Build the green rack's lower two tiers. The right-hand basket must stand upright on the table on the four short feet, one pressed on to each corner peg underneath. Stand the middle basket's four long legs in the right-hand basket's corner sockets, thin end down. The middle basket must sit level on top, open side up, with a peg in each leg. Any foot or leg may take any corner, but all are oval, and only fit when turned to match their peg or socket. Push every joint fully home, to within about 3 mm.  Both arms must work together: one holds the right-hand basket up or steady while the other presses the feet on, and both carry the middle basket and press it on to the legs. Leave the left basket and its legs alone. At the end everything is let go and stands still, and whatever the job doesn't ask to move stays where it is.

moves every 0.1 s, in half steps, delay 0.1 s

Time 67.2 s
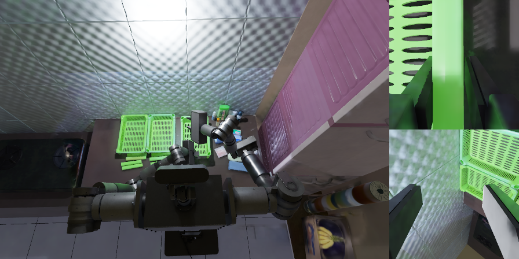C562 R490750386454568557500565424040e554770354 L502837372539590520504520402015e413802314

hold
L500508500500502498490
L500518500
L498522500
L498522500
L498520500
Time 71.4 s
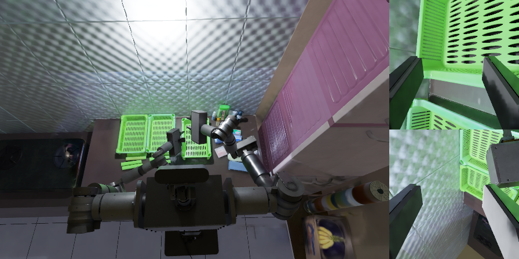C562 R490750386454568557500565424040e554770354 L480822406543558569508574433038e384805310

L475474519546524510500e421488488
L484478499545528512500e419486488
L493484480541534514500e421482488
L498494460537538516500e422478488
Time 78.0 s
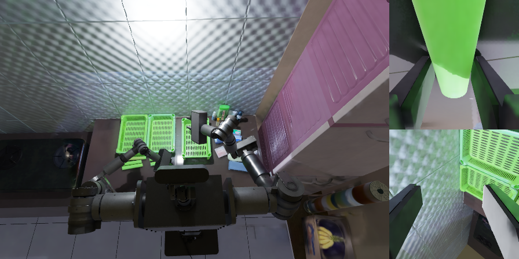C562 R490750386454568557500565424040e554770354 L464853354550586490518500598023e362797316

L500452500
L500430502
L502414504
L502408504
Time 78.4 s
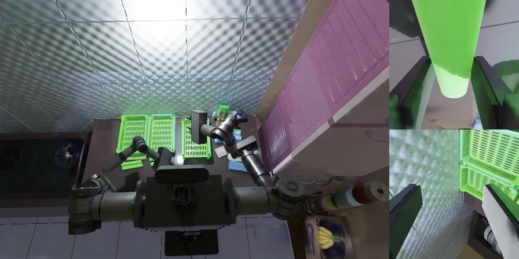C562 R490750386454568557500565424040e554770354 L464842353549586490518501598023e362796320

L502446504494484500500
L500484506484466503500
L500498500470448506500
L504498500462432506500
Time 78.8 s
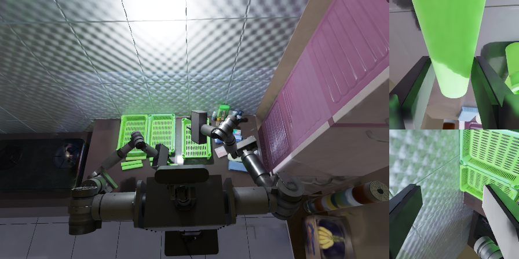C562 R490750386454568557500565424040e554770354 L463833354549587491499511599023e364794322

L504500498460428506500
L504500498460428506500
L506498498460428506500
L506498498460428506500
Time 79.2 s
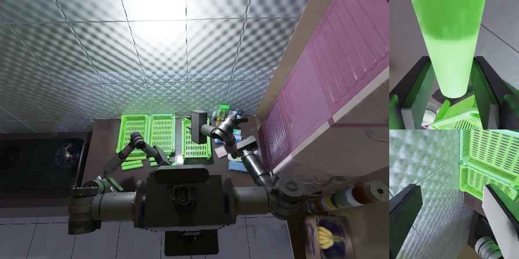C562 R490750386454568557500565424040e554770354 L463833354549587491446538575023e370799317

L504498498460428506500
L504498496458428506500
L506498498460430506500e535516480
L506498500460428506500e535512482
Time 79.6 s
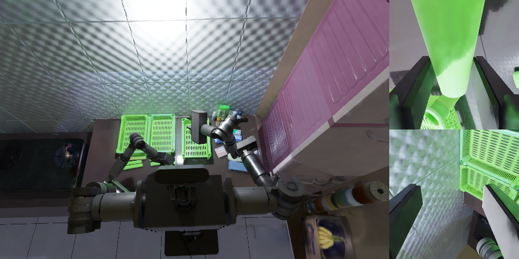C562 R490750386454568557500565424040e554770354 L463833354549587491415549520023e378804311

L502498500460428506500
L504498498460428506500
L506498498460428506500
L508498498460428506500e527506487
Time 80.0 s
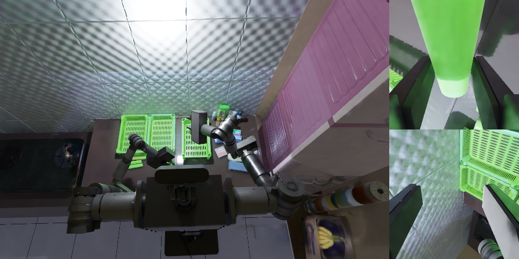C562 R490750386454568557500565424040e554770354 L463833354548587491420540456023e386807307

L508498498468444504500e502500500
L500500500478462503500
L498498500490482501500
Le494498504
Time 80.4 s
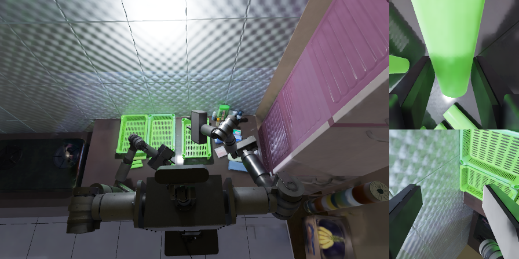C562 R490750386454568557500565424040e554770354 L464833354549587491442524422023e390808305

Le492498506
hold
hold
hold
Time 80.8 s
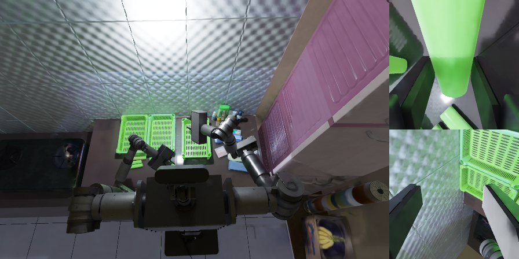C562 R490750386454568557500565424040e554770354 L464833353549587490443524421023e389808305

L504500502498498498500e496500500
L514498505496490492500e484500497
L522494509495482486500e464500492
L526492509491476480500e450498490
L527486511487470473500e439496487
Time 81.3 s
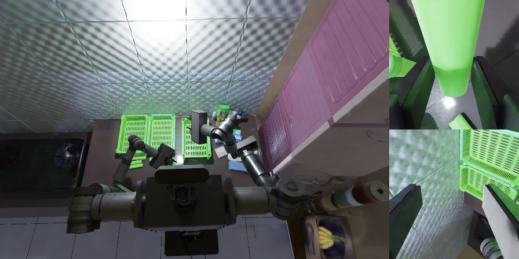C562 R490750386454568557500565424040e554770354 L469830356558581494454527415023e385807304

L524480509481468471500e433494487
L517476511475466471500e430490489
L511474515473464473500e432488489
L503476518473466475500e436486489
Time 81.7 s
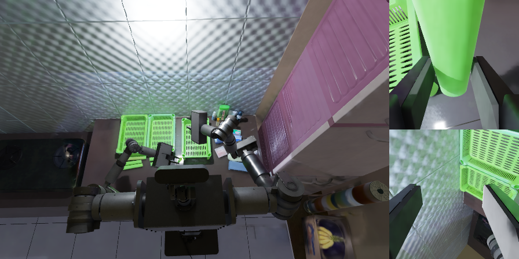C562 R490750386454568557500565424040e554770354 L475823359576564501484520403023e372806302

L499476518475470477500e446486489
L495484516481478483500e460488492
L496492510488488491500e476492497
L496500502494496498500e490496499
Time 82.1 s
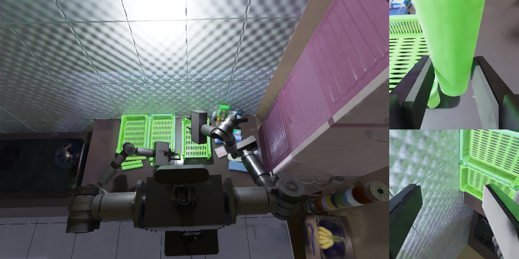C562 R490750386454568557500565424040e554770354 L476818363585552507505504400023e362804300

hold
hold
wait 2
R500500500511486489500
R500500500519472477500
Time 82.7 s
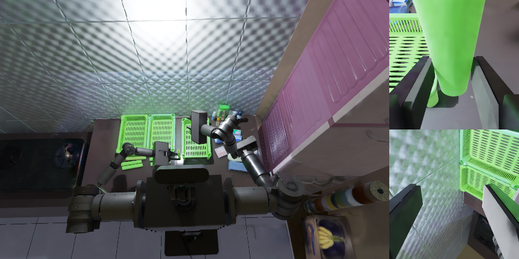C562 R490750386454568557503566425040e555770355 L475818363585551507507502400023e361803300

R504500504532458462500
R504500504541444450500
R504498504543440448500
R506498506543442448500e531476524
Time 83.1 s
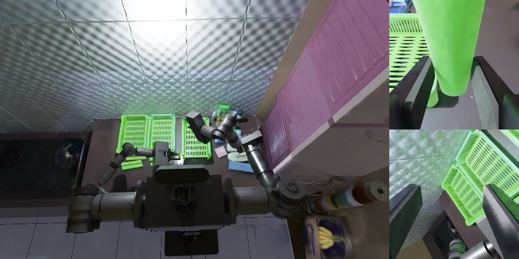C562 R489750386453567557549574453040e562765361 L475818363585551507507502400023e361803300

R506500506543442448500e521482517
R500500500543442448500
R504498504543442448500
R502498502543440448500e498504498
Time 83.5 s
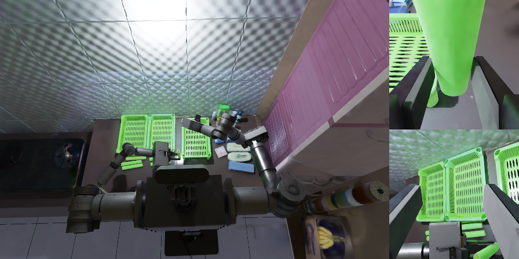C562 R490750386454567558585551509040e567761366 L475818363585551507507502400023e361803300

R500500500541442450500e494508494
R500502500541442450500
R500500500543440448500
R502500502543442448500e494506496
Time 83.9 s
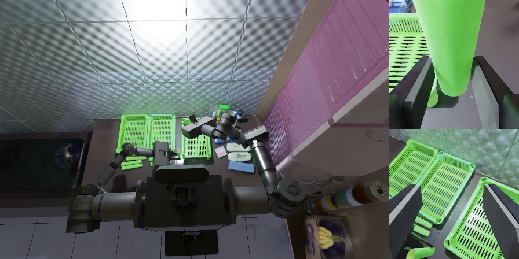C562 R490750387453567558580505560040e568761366 L475818363585551507507502400023e361803300

R500500500530454461500e490508494
R498500498521466473500
R500500500511484487500
Re492504496
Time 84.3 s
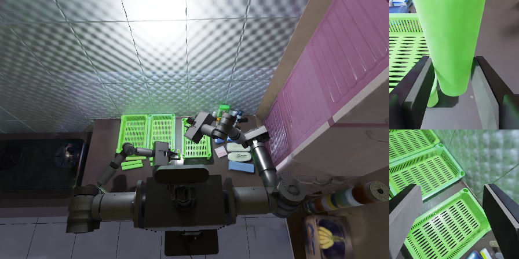C562 R490749387453567557554471579040e568761366 L475818363585551507507502400023e361803300

Re488508493
hold
hold
hold
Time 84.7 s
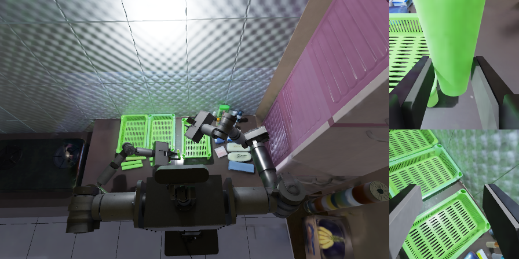C562 R490749387453567558554470579040e567761365 L475818363585551507507502400023e361803300

R496512496498496496500e496506496
R489546483489486487500e491520488
R480584467477474479500e487538475
R473612449469462474500e482552463
R471622432465454474500e480558455
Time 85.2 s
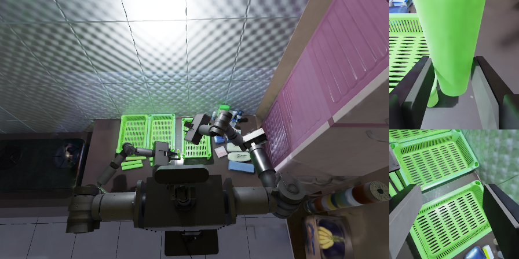C562 R487761382454578543538473589040e566766362 L475818363585551507507502400023e361803300

R474618423463454480500e478558451
R476602421465456486500e480552453
R481578431470464493500e484540461
R488546455482480497500e491524476
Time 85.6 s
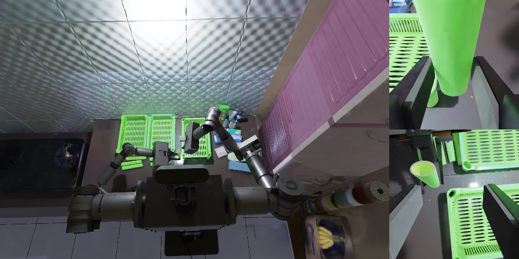C562 R482784367457590507502494600040e562777353 L475818363585551507507502400023e361803300

R495518482492492498500e495510490
R498504496
hold
hold
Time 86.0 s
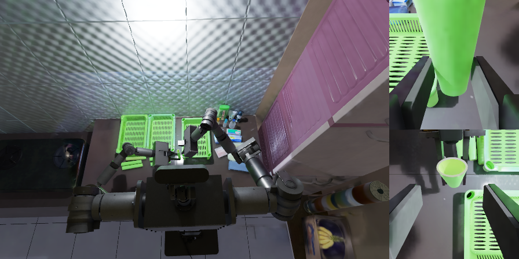C562 R480788363458591498495500600040e561779351 L475818363585551507507502400023e361803300

hold
R492508500502498500500 L500500500500500500477
R484518497502496502500 L500500500500500500477
R486516495 L500500500500500500479
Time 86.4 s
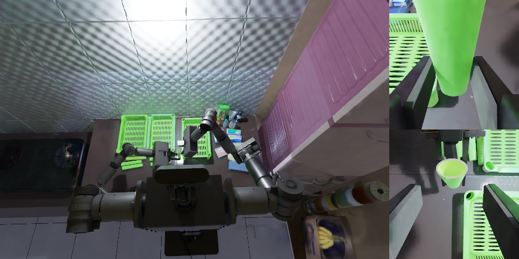C562 R480789363458591498494499600040e561780350 L475818363585551507507502400022e361803300

R490520498 L500500500500500500479
R490526501 L500500500500500500479
R492528500
R494520500
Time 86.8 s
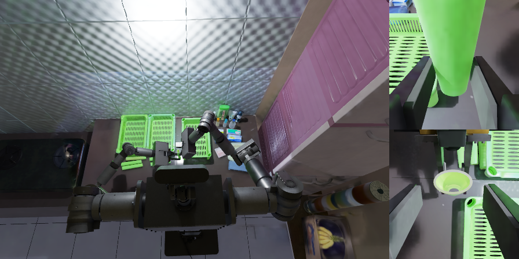C562 R477793362458591498493499600040e561782348 L475818363585551507507502400022e361803300

R492520500
R490522499
R494518498
R496512498
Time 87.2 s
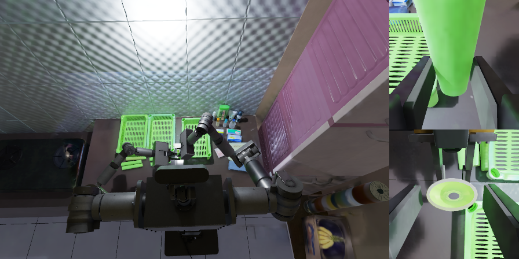C562 R475797362458591498493499600040e561783347 L475818363585551507507502400022e361803300

R496510498
R498506500502500498460
R500502500502500498460
R500500500500500500475
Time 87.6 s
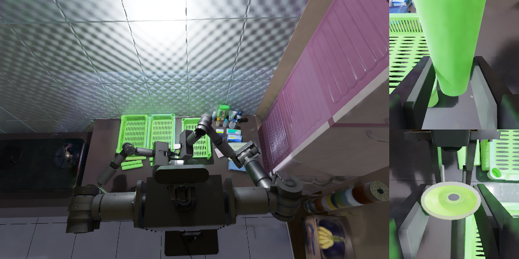C562 R474799362458591498494499600026e561784346 L475818363585552507506503400022e361803300

R500500500500500500475
R500500500500500500475
L500500500500500500517
L500500500500500500517
L500500500500500500509
hold
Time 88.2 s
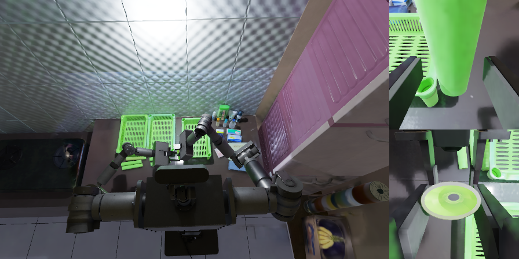C562 R474799362458591498494499600026e561784346 L475818363585552507507502400039e361803300

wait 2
R502494500 L492494500
R506488500 L484488499
R510474501 L462474500
R510462501 L444460499
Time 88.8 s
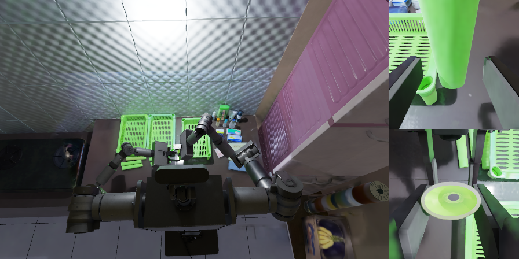C562 R475798362459591498494499600026e561784346 L473817362586551506506502400039e359803300

R504474502 L464476500
R500492502 L488496501e482490503
Le490494503
hold
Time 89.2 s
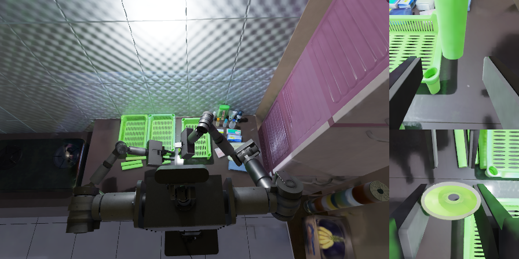C562 R476794362458591498494499600026e560782348 L467812362586551507507502400039e353800299

hold
hold
R508502504500504502490e504508494
R531506518500520504490e515528477
R567516531500538506490e528550455
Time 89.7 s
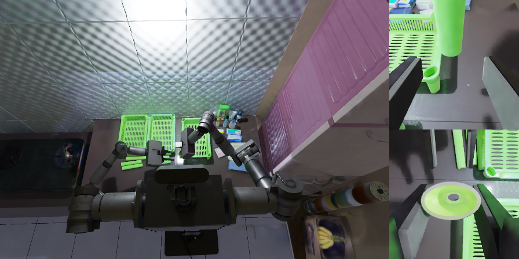C562 R478794363457590500497498600026e561784346 L467812362585551507507502400039e353800300

R600528539500554506490e543566436
R630538541498566504490e550572420
R649542531496570502490e550568412
R651544518496568500490e548558414
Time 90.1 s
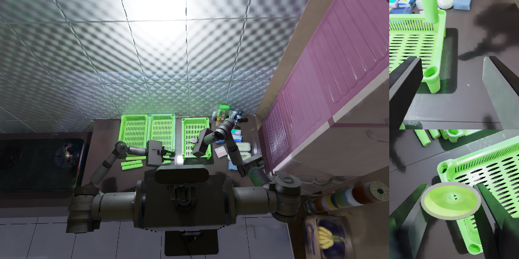C562 R500799372458589519539498592026e569795334 L467812362585551507506502400039e353800300

R632538505498556498490e542544426
R586528498498534496490e526526453
R532512496498512498490e511510481
R506504496
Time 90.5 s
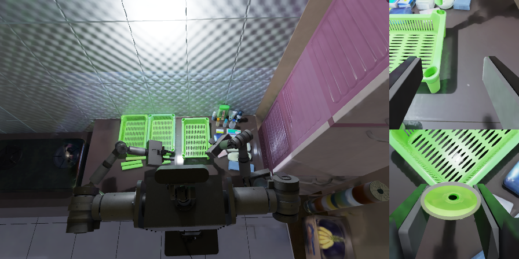C562 R523805374468590531567499574026e576804321 L467812362585551507506502400039e353800300

hold
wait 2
R500504500 L500500500516508503500
R500506500 L500500500532518504500
R500506498 L500500500552532505500
